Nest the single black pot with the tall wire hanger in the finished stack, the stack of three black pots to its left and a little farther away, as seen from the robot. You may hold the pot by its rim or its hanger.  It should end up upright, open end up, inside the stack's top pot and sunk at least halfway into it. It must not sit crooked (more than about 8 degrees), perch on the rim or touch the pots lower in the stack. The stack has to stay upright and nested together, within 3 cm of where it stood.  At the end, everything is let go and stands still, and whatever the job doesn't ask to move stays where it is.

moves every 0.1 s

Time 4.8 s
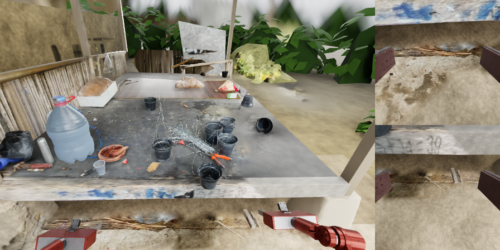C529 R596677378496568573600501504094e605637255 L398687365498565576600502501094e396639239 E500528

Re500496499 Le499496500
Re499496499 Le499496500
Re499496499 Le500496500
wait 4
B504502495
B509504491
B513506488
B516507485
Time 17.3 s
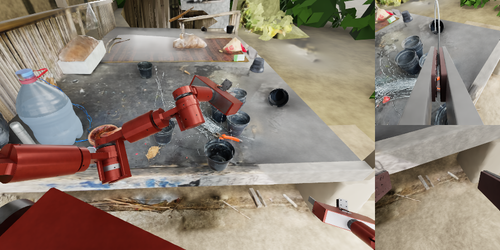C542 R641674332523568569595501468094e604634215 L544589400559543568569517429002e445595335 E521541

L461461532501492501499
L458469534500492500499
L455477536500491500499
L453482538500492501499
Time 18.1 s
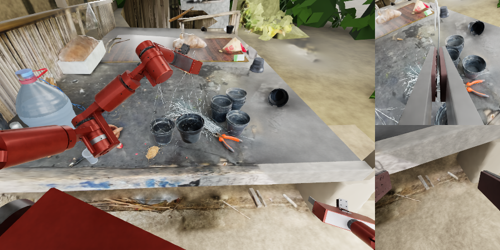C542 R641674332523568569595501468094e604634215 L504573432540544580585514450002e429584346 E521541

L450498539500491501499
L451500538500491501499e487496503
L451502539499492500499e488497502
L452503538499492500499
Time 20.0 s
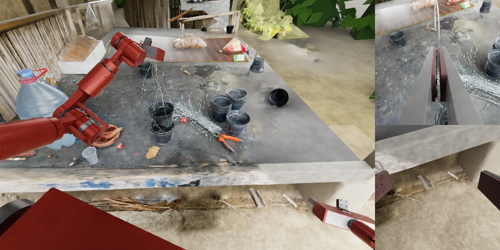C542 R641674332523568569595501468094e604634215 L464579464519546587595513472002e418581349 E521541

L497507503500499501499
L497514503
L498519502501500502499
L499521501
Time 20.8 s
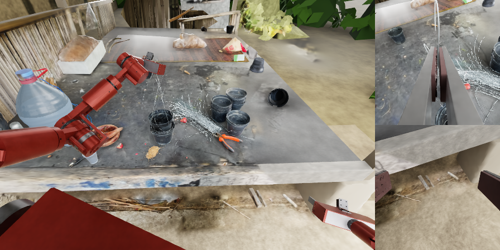C542 R641674332523568569595501468094e604634215 L463595465518546587595515472002e417589346 E521541

L500516500
L499513500
L499511500
L499507500
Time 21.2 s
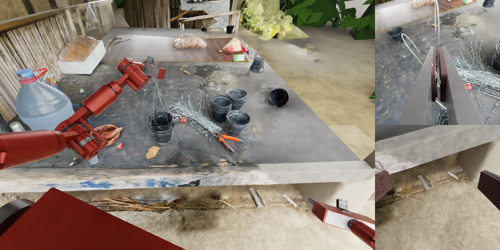C542 R641674332523568569595501468094e604634215 L463598466518544588595516473002e416591345 E521541

L500506500
L500503500
hold
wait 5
L500501499499500500525
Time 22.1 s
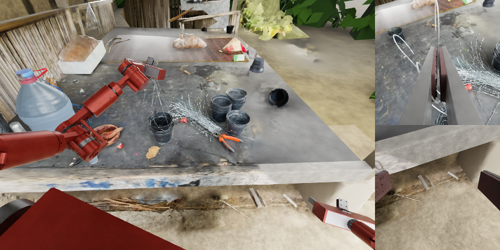C542 R641674332523568569595501468094e604634215 L463599466518544588595516472007e416592344 E521541

L500502499499500500525
L500501500500500500513
hold
hold
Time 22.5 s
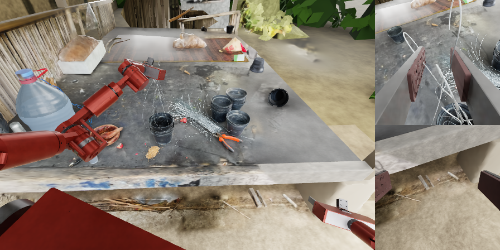C542 R641674332523568569595501468094e604634215 L463599466518544588595516472026e416592344 E521541

hold
L498500493
L497499486
L495499479
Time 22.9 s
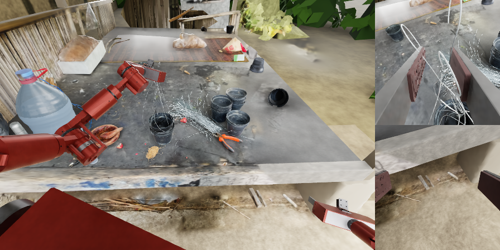C542 R641674332523568569595501468094e604634215 L463600461519545587595515472026e415595343 E521541

L494499473
L493493464500500500534
L491490458500500500534
L491482459500500500519
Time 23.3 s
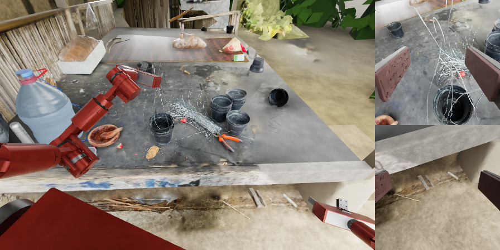C542 R641674332523568569595501468094e604634215 L460598444519546587595515472060e409602338 E521541

L492477462
L495479474
L497483485
L498490494
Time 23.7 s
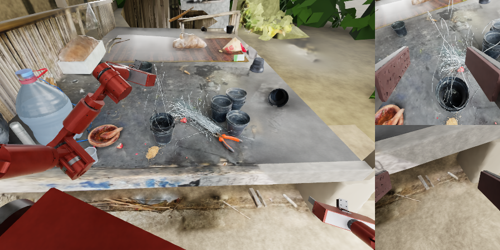C542 R641674332523568569595501468094e604634215 L457590435518546587595515473060e407603337 E521541

L500496499
hold
L500498500
hold
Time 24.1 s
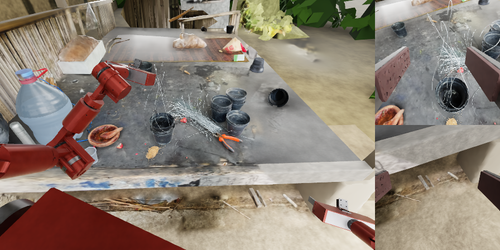C542 R641674332523568569595501468094e604634215 L457589434518546587595515472060e407603338 E521541

L500498501
hold
hold
hold
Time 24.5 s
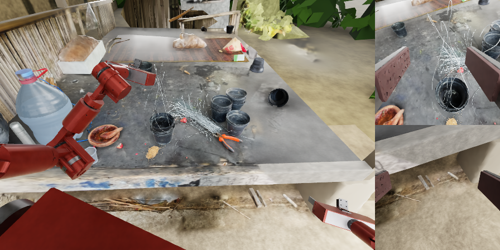C542 R641674332523568569595501468094e604634215 L457589434518546587595515472060e407603338 E521541

hold
hold
hold
hold
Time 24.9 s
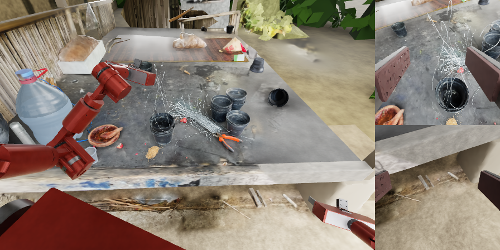C542 R641674332523568569595501468094e604634215 L457589434518546587595515472060e407603338 E521541

done
